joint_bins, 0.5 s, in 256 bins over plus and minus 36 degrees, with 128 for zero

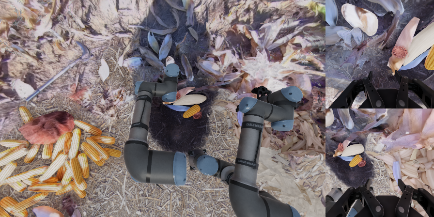R joints -114 -81 -106 -91 97 -15, 311 -458 253, -8 16 -98, -17 -98 -14, 87. L joints -100 -105 -101 -65 93 37, 530 3 119, -2 6 -100, -73 -68 -3, 73. Camera 214 93 1144, 17 -6 -98, -8 -100 4

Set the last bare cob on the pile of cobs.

128 128 128 128 128 128 254 82 142 101 148 119 118 214
